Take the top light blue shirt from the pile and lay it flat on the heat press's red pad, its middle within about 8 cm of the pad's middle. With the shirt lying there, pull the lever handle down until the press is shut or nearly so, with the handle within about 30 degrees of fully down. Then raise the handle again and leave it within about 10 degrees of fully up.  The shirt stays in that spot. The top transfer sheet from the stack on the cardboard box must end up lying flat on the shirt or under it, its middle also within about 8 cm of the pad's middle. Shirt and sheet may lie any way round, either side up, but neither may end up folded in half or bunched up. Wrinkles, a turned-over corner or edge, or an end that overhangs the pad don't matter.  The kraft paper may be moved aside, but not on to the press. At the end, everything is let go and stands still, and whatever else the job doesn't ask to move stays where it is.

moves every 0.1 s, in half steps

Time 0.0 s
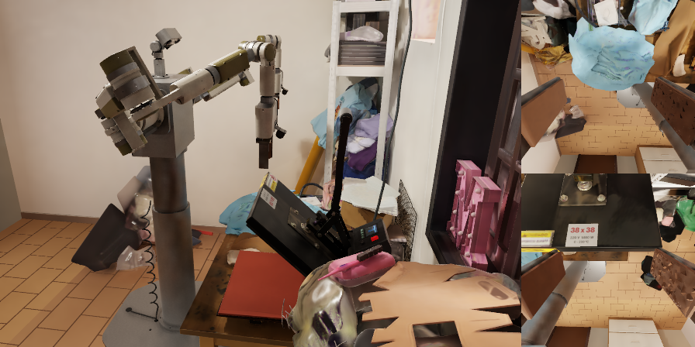C519 R505588532499600503488503401084 L515588720499600502489502401084

L502508500498502502500
R498502504 L510532495495506506500
R498502504 L519562492489510509500
R498502504 L524590494485514513500
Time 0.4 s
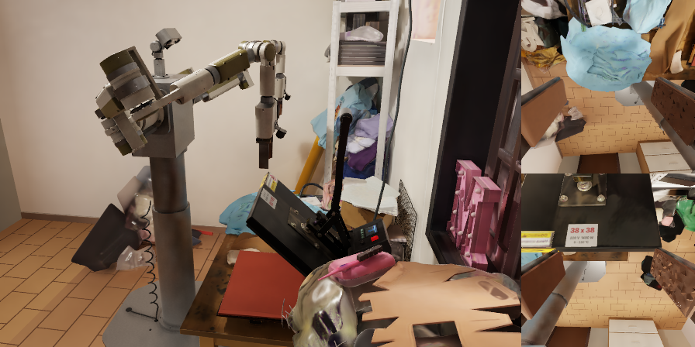C519 R505588532499600503487503401084 L519596719495600496483495402084

L526620500483516517500
L524646504479516518500
L515666513479516516500
L504680526481516516500
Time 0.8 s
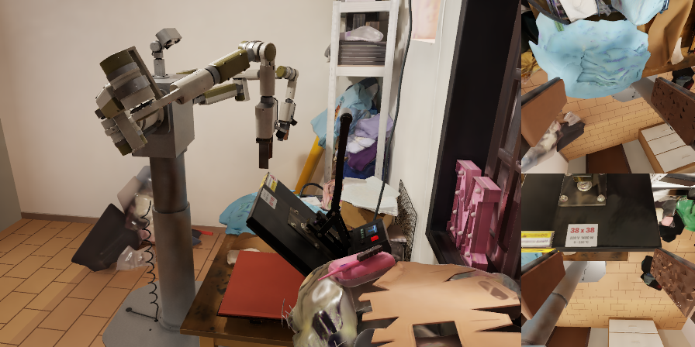C519 R505588532499600503487503401084 L524628721483597482472478407084

L491690537483516513500
L474694548485514511500
L459684556487514509500
L447676563491514509500
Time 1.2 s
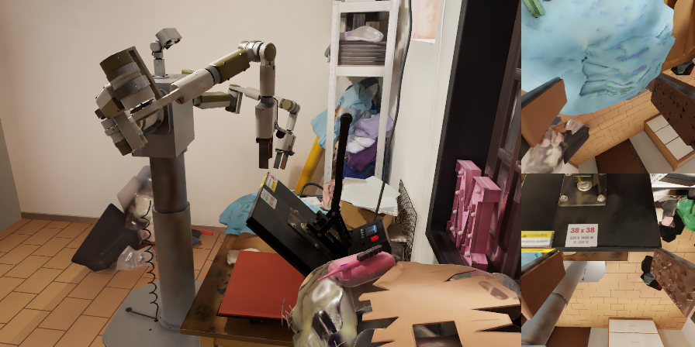C519 R505588532499600503488503401084 L520667732475593474462466414084

L439654561495512506500
L440626555498510504500
L451588542498508504500
L466552525
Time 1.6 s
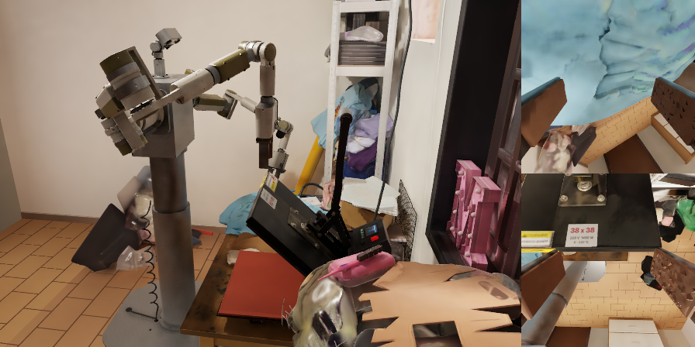C519 R505588532499600503488503401084 L509691743470592474458463417084

L485520507
L496504496
L498500494
L498500496
L498500496
L498500494
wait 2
R505500512
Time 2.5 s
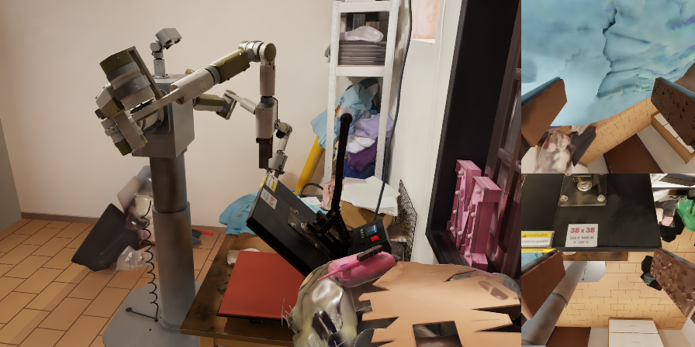C519 R505588533499600503488503401084 L509692744470592475458463417084

R516506545500504496500
R530514590499506494500
R533522634499506492500
R528532670499506492500
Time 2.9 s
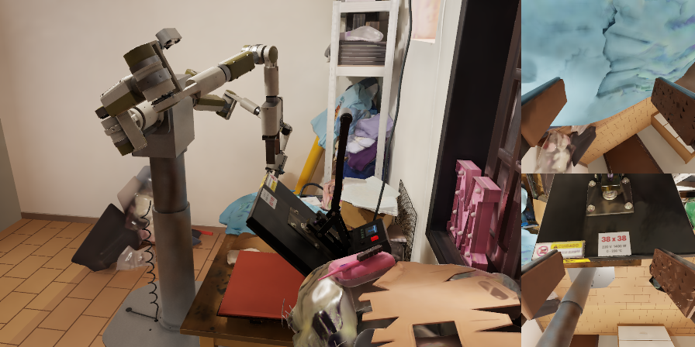C519 R512591555504600504482504402084 L508692744470592474458463417084

R515540697503506494500
R494548715507506493500
R470554719508504495500
R446558713510502499500
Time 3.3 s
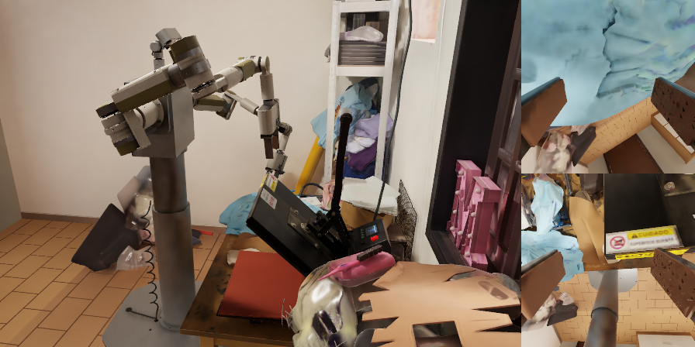C519 R509602600509599509476511404084 L508692744470592474458463417084

R430556693510500503500
R425548661510500503500
R436536620508500503500
R458522568
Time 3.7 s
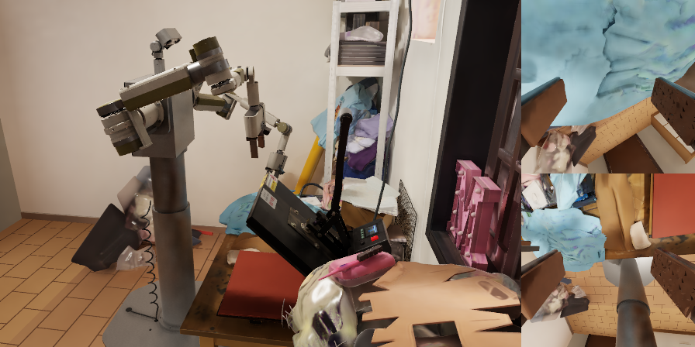C519 R496610630507598516475517405084 L508692744470592474458463417084

R482508524
R496502504
hold
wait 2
R502504500
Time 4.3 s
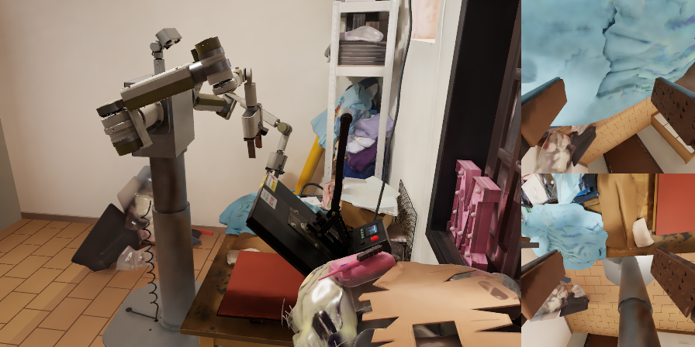C519 R495611632507598516476517405084 L508692744470592474458463417084

R508518503502502500500
R515538509
R519558512502502500500
R519576516504502500500
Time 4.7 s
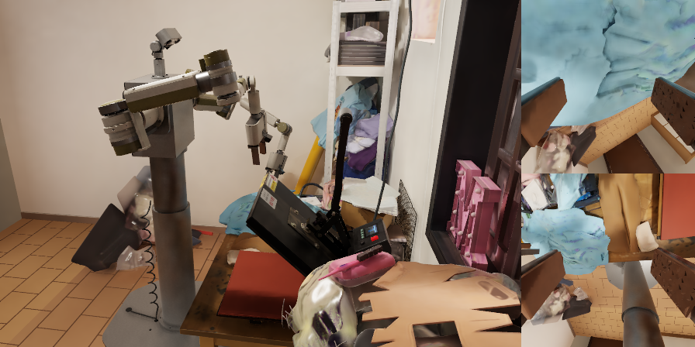C519 R499620634509598518474519405084 L508692744470592474458463417084

R518592521504502500500
R512604525504504500500
R505616530506504499500
R495618531506504499500
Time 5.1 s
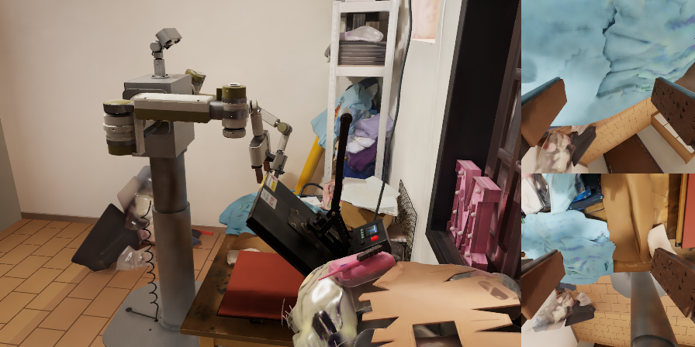C519 R503642639512597521472523407084 L508692744470592474458463417084

R483624536506504499500
R471624539508504499500
R459620540508506499500
R449612538508506499500
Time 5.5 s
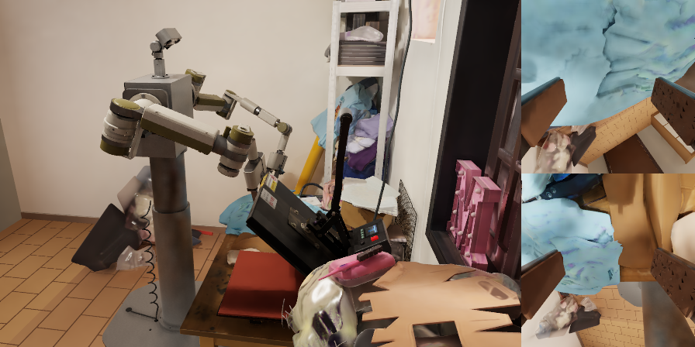C519 R498667647515596526469529409084 L508692744470592474458463417084

R441604539508506499500
R437592537508506501500
R435580534506506501500
R438564529506506499500
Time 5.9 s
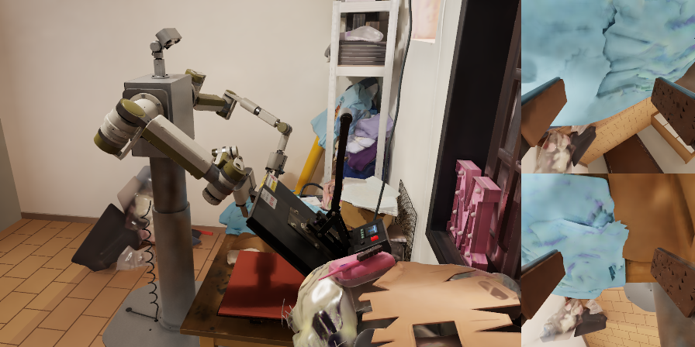C519 R486685654518594530465534413084 L508692744470592474458463417084

R442552527506504499500
R452540522504504502500
R463528515
R477516510
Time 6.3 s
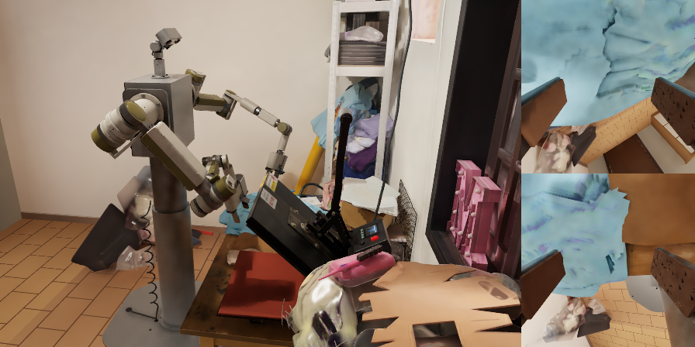C519 R478692658518593532463536414084 L508692744470592474458463417084

R490506503
hold
hold
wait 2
R500512502502502498460 L502512502500500500460
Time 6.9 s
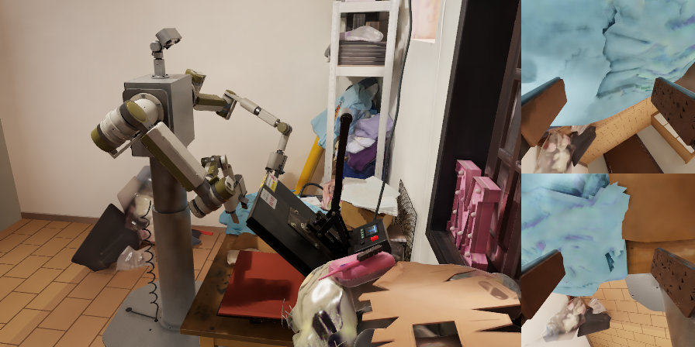C519 R477693659519593532463537415074 L508692744470592474458463417074

R500524502502502498460 L502524502500500500460
R498530500500500500476 L500528502500500500472
R500528502500500500491 L498528500500502500487
R500522502 L498522500500502502495
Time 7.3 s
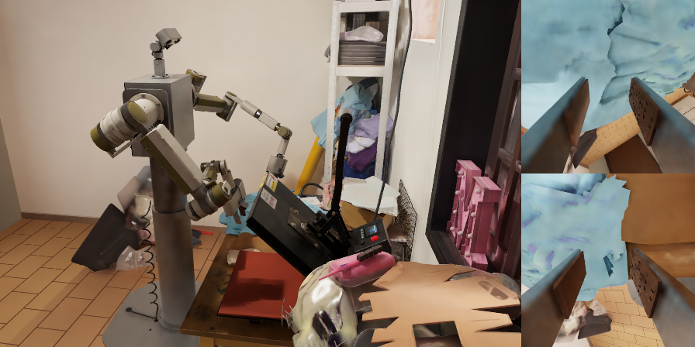C519 R477698659519593533463538415042 L509698744470592475457463417038

R500518500 L500518500
R500520500 L500520500
R500520500 L500520500
R498518500 L500516500
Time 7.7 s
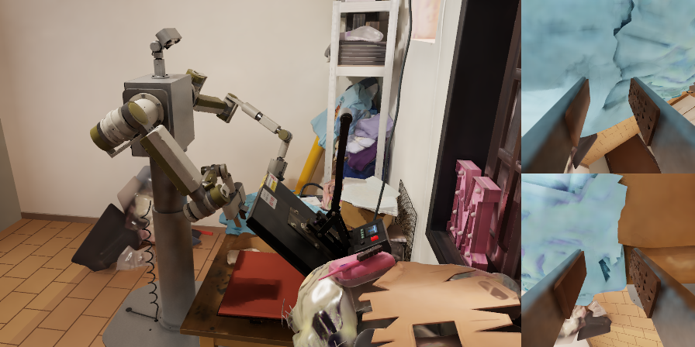C519 R477702659519593532463537415042 L509702744469592475457463418037

R498514500 L500514500
R500512502 L500514500
R500512502 L498514500
R500512500 L500512502
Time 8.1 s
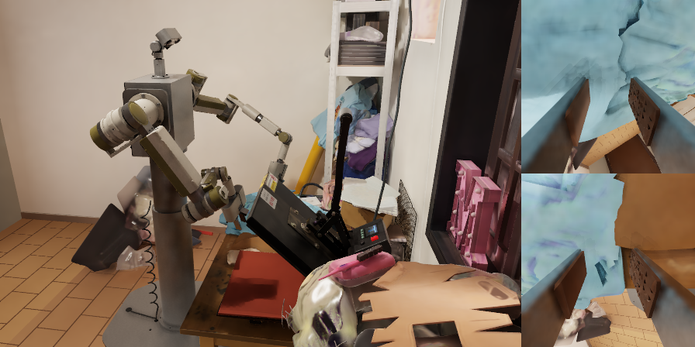C519 R477705659519593532463537415042 L509704744469592475457463418037

R500508500 L500508502
R500508500 L500508500
R500508500 L500508498
R500508500 L500508500
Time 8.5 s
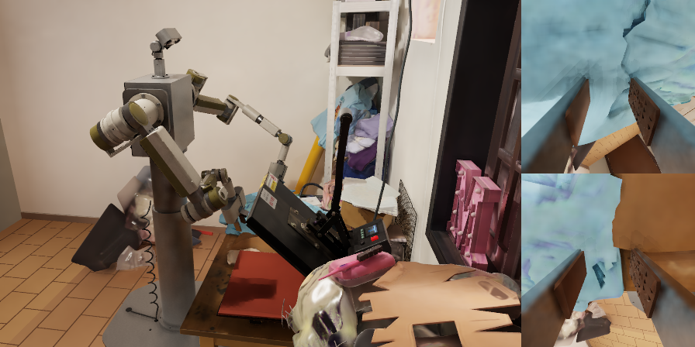C519 R477707659519593532463537415042 L509706744469592475457463418037

R500506500 L500506500
R500506500 L500506500
R500506500 L500506500
R500506500 L500506500
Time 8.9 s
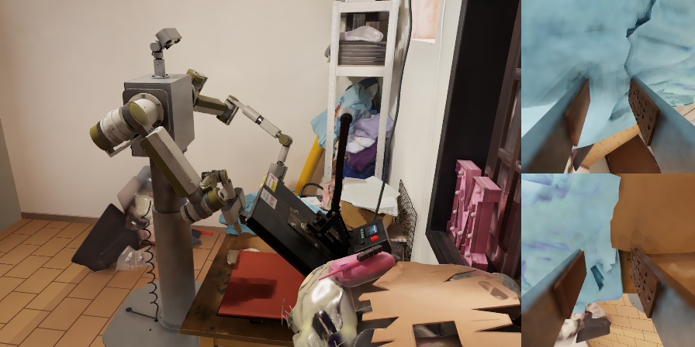C519 R477708659519593532463537415042 L509707744469592475457463418037

R500504500 L500504500
R500504500 L500504500
R500504500 L500506500
R500504500 L500506500
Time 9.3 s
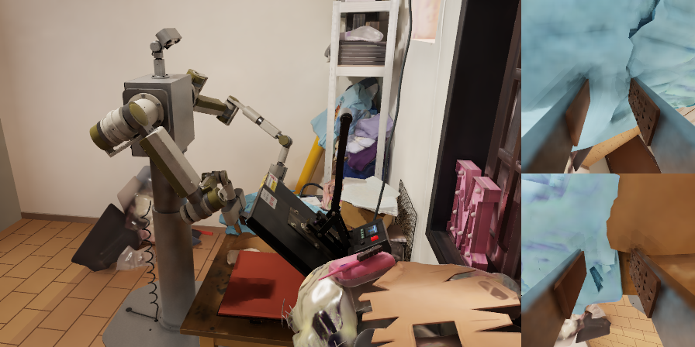C519 R477709659519593532463537415042 L509708744469592475457463418037

R500506500 L500504500
R500506500 L500504500
R500504500 L500504500
R500504500 L500506500
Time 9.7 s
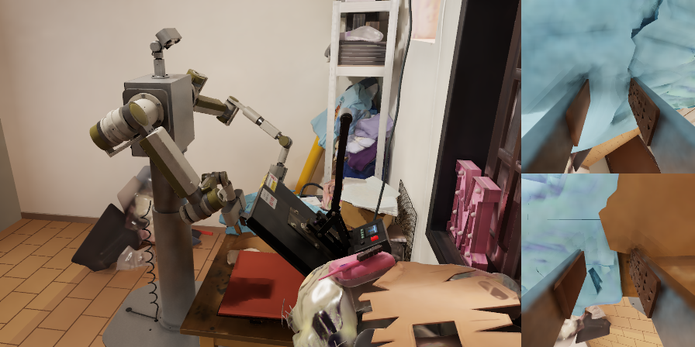C519 R478710659519593532463537415042 L509709744469592475457463418037

R500504500 L500506500
hold
hold
hold
hold
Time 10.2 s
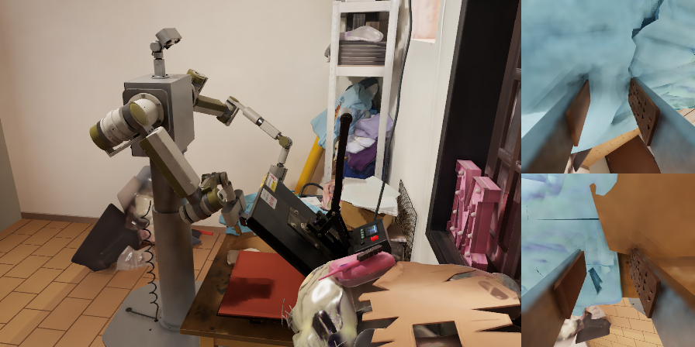C519 R478711659519593532463537415042 L509710744469592475457463418037

R500500500500500500460 L500500500500500500463
R498500500500500500460 L498500500500500500463
R500500500500500500480 L498500500500500500484
R500500500500498500491 L500500502500500500492
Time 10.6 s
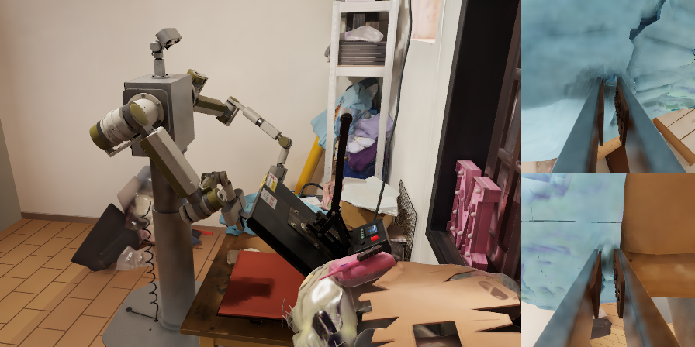C519 R477710660519592533462538416010 L508710744469592474457463418009

R500500500500498500491 L500500500500500500492
R500500500500500500491 L500500500500500500492
hold
hold
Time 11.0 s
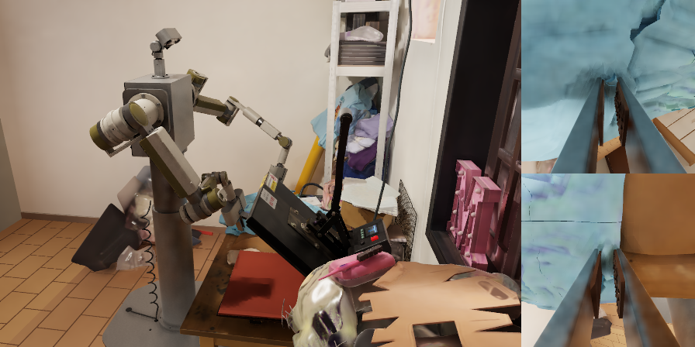C519 R478710660520592533463538415010 L508710744469592474457463418009

hold
hold
hold
hold
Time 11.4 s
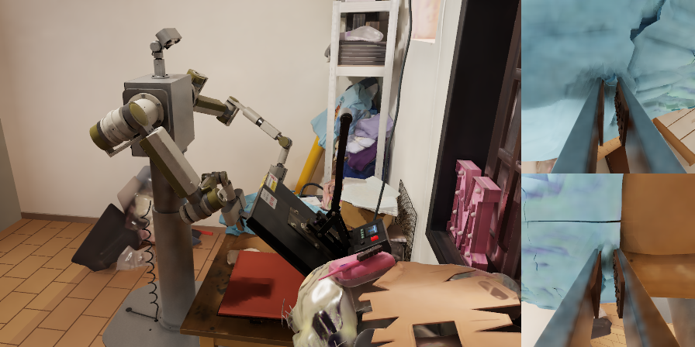C519 R478710660519592533463538416010 L508710744469592474457463418009

hold
hold
hold
hold
hold
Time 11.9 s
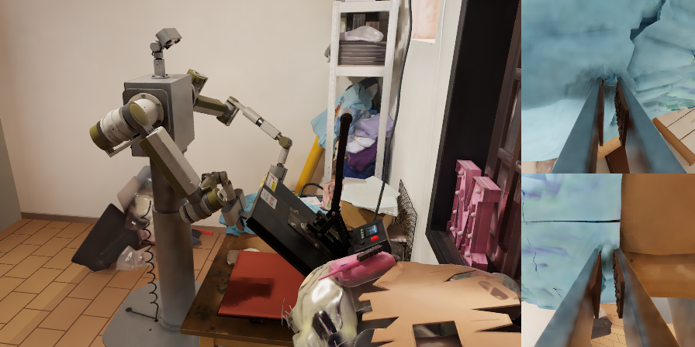C519 R478710660519592533462538416010 L508710744469592474457463418009

R500490502 L498488496
R501478506 L496476494
R501474508 L496472496
R502482506 L500480498
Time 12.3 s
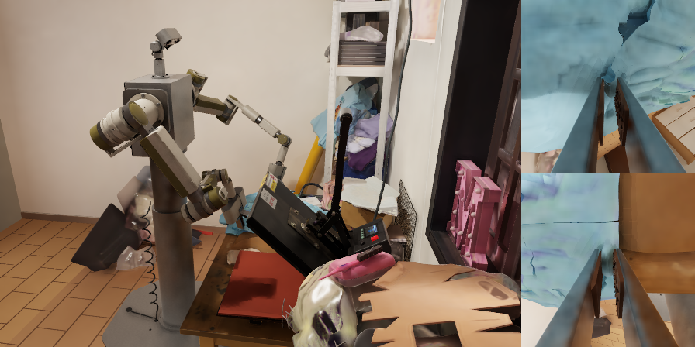C519 R478707660519593532463537415009 L507706743469592475458463417009

R502482504 L500480496
R502478502500500502492 L498476494
R502476502 L498474494500498502492
R504474502 L498472494
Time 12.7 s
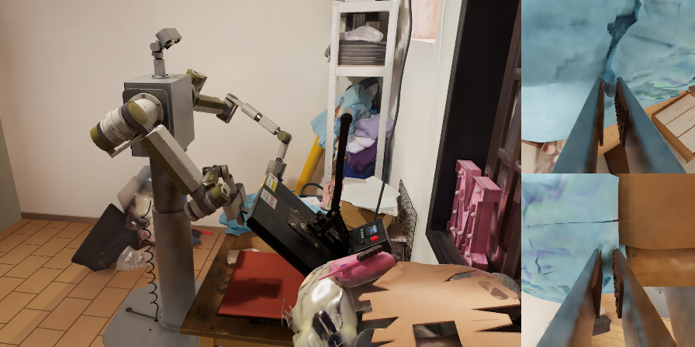C519 R478703660518593532463537415009 L507701743468591475458463417009

R502476504 L499472494
R502478504 L499474494
R502478502500502502492 L500476496
R504476500 L500472496
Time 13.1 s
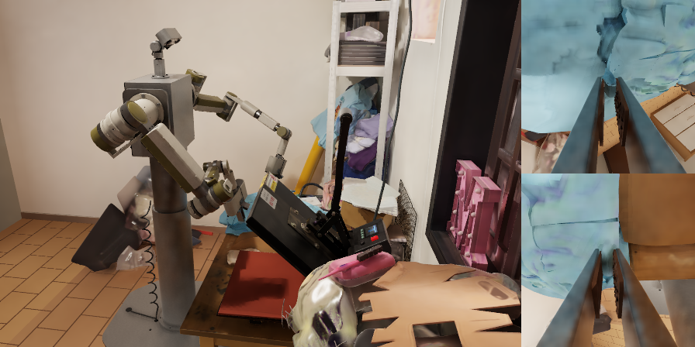C519 R478698661518593532463536415009 L506696741468591475458463417009

R504474502 L500470496
R504476500 L500472496500500502492
R502478500 L500474496
R502478500500500502492 L502474496
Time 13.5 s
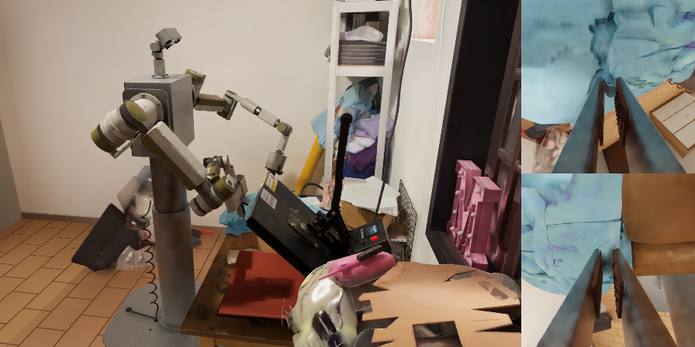C519 R479693661517593532463536415009 L506690741467591475458462418009

R504480498 L498474496498496500492
R506480496 L496472496
R504480496498500500492 L496472496
R502480496 L496472496500496500492
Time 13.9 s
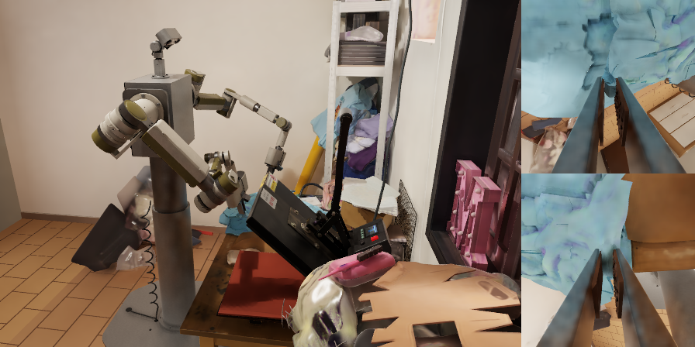C519 R479689660516593532464536414009 L505684740468591473459461417009

R502480496500498500492 L496472496
R503480494 L496474498498496500492
R503478494498498500492 L496472496
R504484496 L496480498
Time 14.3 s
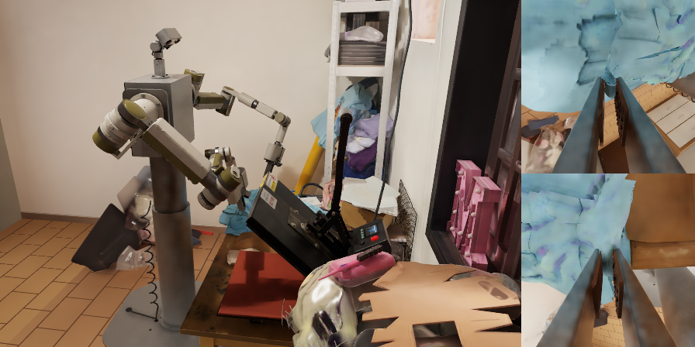C519 R479685659516594531466535413009 L504679739468591472461460417008

R504486496 L496482496500496500492
R501486492500500498492 L493476493
R501484490498498498492 L491472493498496498492
R503484490 L491474493
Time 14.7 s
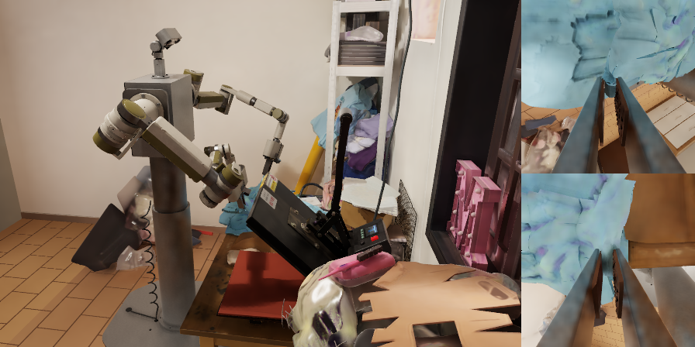C519 R479681658516594531468534412009 L503674738469590470463460416008

R503482492498498500492 L492474495498496500492
R503482492 L491474493498494500492
R503482492500498500492 L492474495
R503484490498498500492 L492474495498496500492
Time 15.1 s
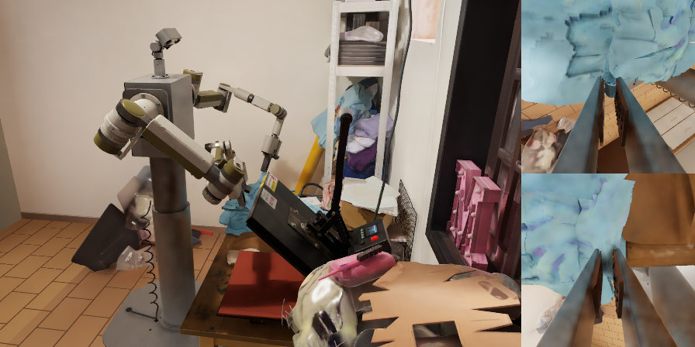C519 R479678656515594530470533411009 L501668736470590468465459416008

R503490492 L496482494
R503490492500500500492 L496484494
R503488490500498500492 L493478491498496498492
R503486488498498498492 L493476489
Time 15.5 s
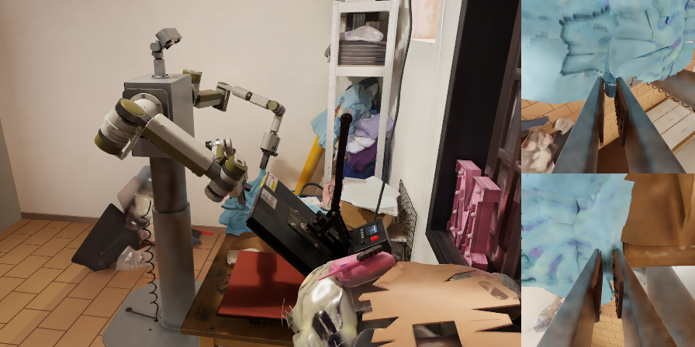C519 R480675654515594529472532410009 L500664734472590467466458416008

R503486486 L491476489498496500492
R503486488498498500492 L491476489
R505486488 L493474489498496500492
R505486488498500500492 L493476489
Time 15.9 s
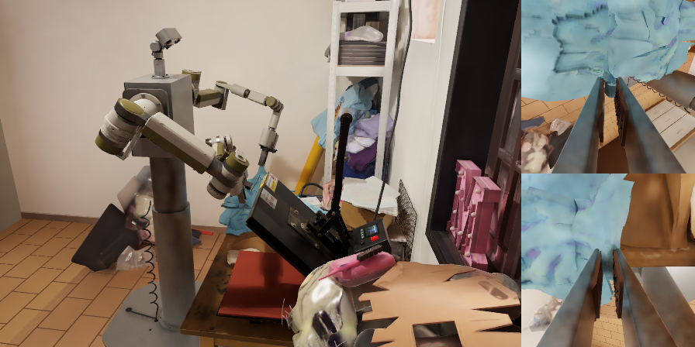C519 R480673651514595528474531408009 L498659732472589465468457416008

R505488484 L495478486498496500492
R505490484498500500492 L496480482
R504492482 L494480480498496500492
R504490482498498500492 L496478480
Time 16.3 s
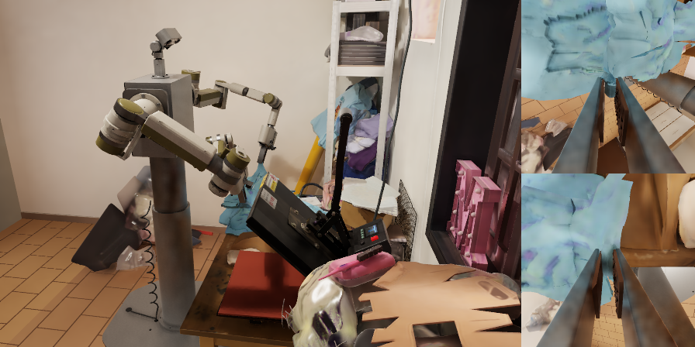C519 R481670648514595527476529408009 L497654728473589463470455416008

R504490482 L496478482
R505492486 L497484484498498500492
R503494484498502500492 L496486482
R502494480 L498484480498498500492
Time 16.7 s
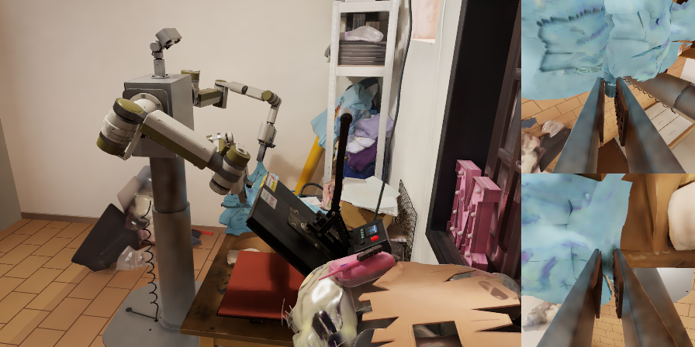C519 R481669644514596526477528407009 L496651725474588461471454416008

R504494480498500500492 L498482478
R504494478 L496482478498498500492
R502492480498500500492 L496482476496498500492
R502492480 L498482478
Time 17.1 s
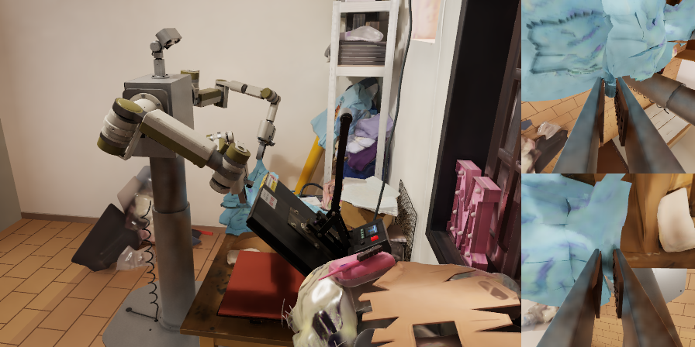C519 R482667640513596524478527406009 L496647720474587459472453417008

R505494486 L499488484
R505496484498500500492 L498490482498498500492
R502496480 L498486478
R502494480498502500492 L498484478498498502492
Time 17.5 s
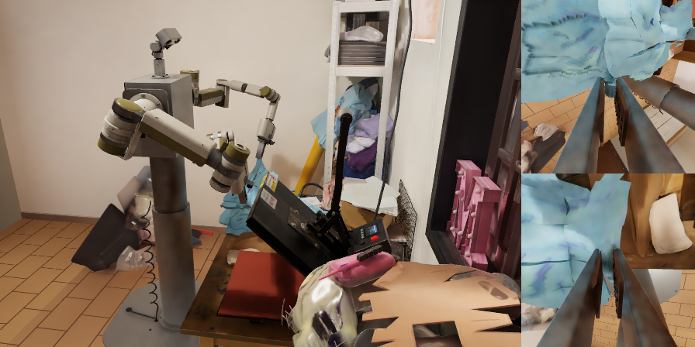C519 R482666636513596523479526406009 L495644716474587458473451417008

R504494478496502500492 L498484476
R504494478 L498486474498500500492
R504496478498500500492 L498486474496500500492
R502496480 L498486478
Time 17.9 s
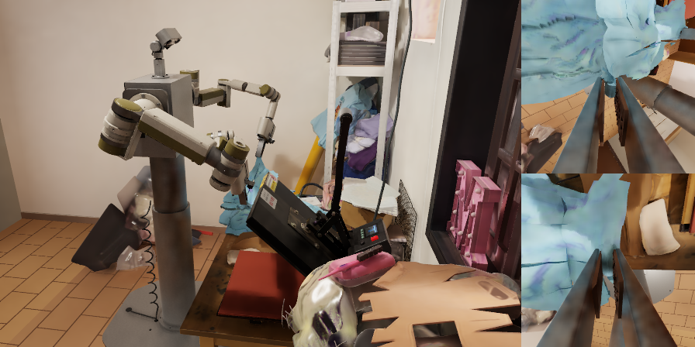C519 R483665631513597521479524405009 L495641711474586456473450418008

R502496480 L498488480
R504496478498502500492 L498488476498498500492
R504496476496500500492 L498486474
R504496478 L498486476
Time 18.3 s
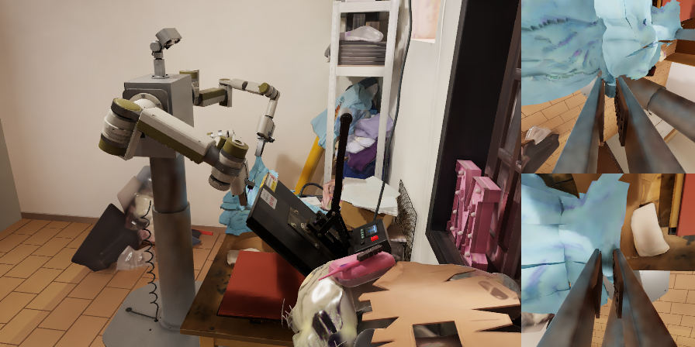C519 R483665627512597520480522404009 L495639706474585455474449418008

R504496478 L500486474498498500492
R504496476498502502492 L500488474
R504498480 L498490478498500500492
R506498479498502500492 L498490478496500500492
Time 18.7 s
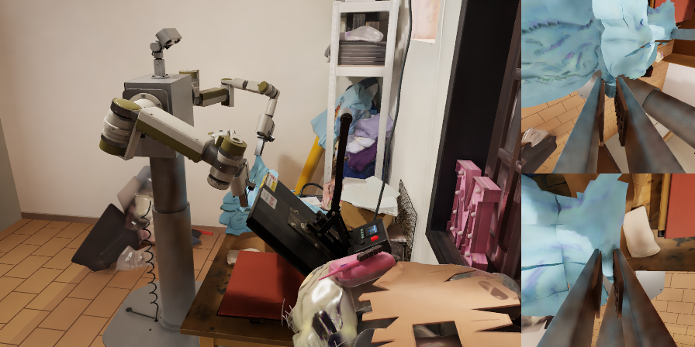C519 R484664622512598518480520404009 L495636701475585453474447419008

R504498478 L500488476
R504498478498500500492 L500488474
R504498478 L500488474498498500492
R506498477498502500492 L500490474
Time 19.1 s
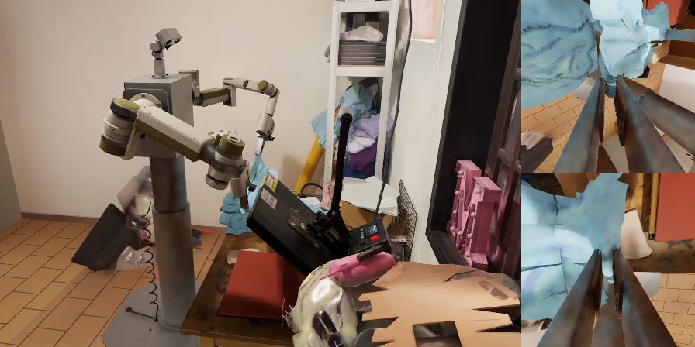C519 R484664617511598517481519404009 L495634695475584451475446420008

R506498475 L500490474
R503498484 L498492482
R505500484498500500492 L498494482498500500492
R506502479 L500492476
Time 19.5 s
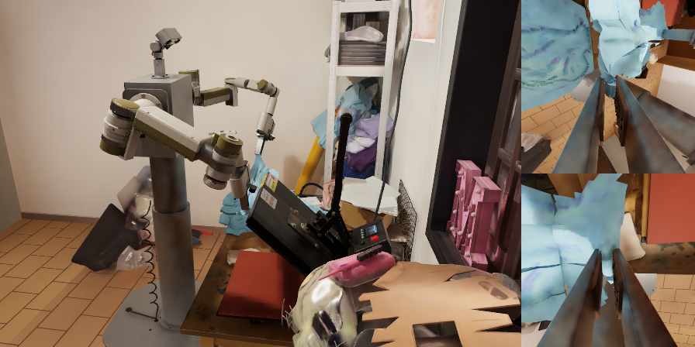C519 R485664613511598516481518403009 L495632691475583451475445420008

R508502477498502500492 L502492474498498502492
R506502475 L502492472
R506502475498502500492 L500492472498500500492
R505500484 L500494482
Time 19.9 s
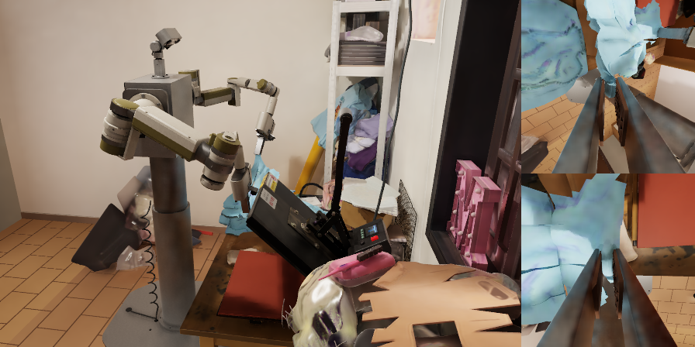C519 R486664609511598515481516403009 L495630685475582449475444421008

R507504485498500498492 L500498482498498500492
R508510479 L502500474
R508512475 L502500472498500498492
R508512475498502498492 L502500472
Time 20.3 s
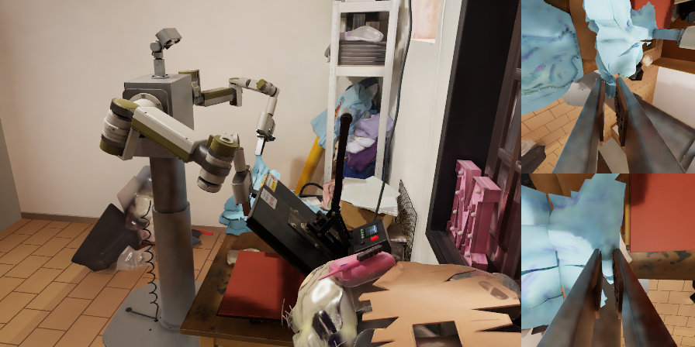C519 R488666604512598513483515403009 L495630680476582448475443422008

R508512477 L500500474498498500492
R508512479498502500493 L500502474498498498492
R510514477496502498492 L502504476
R510516477 L502506474498500498492
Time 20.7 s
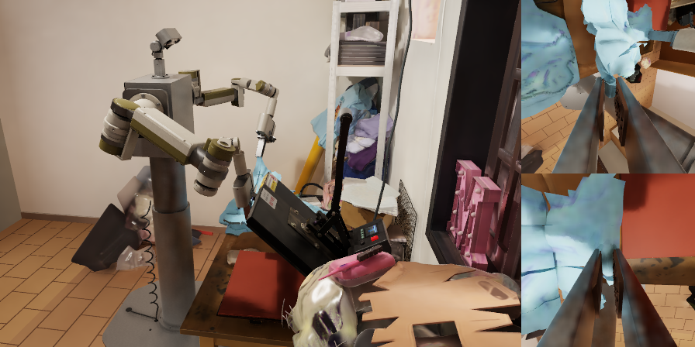C519 R490668600514598511483513402009 L496630674478581446475442422008

R508516479 L502506474
R510516477498502498492 L502506474498500498492
R507512483 L500504482
R505512486 L501506484
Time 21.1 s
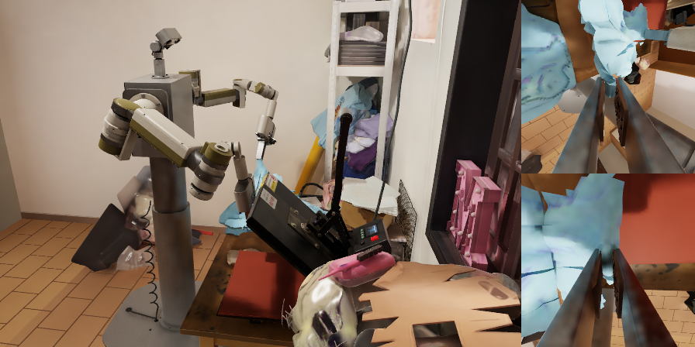C519 R491671596515598510483513402009 L497631670479581445474441423008

R508514481500500498493 L502508480498498498492
R510516479498502496492 L502508476
R510516477 L502510476
R508516479500502498493 L502510474498500498492
